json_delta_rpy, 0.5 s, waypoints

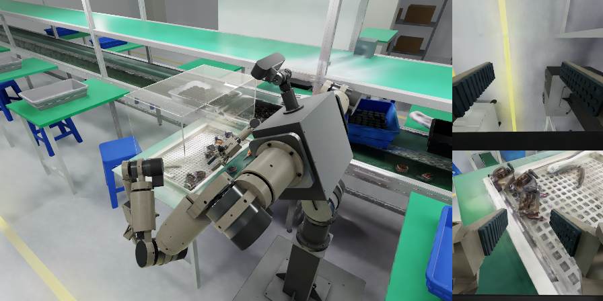R 461 -51 65, 39 69 -61, 87 -50 -1, 50. L 371 455 91, -2 1 -100, 1 -100 -1, 75. Camera -255 806 923, 48 -67 -56, -81 -59 0

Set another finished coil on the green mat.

{"right": {"position": {"x": 31.6, "y": 51.5, "z": 3.2}, "rotation": {"roll": 1.9, "pitch": -1.6, "yaw": -0.2}}}
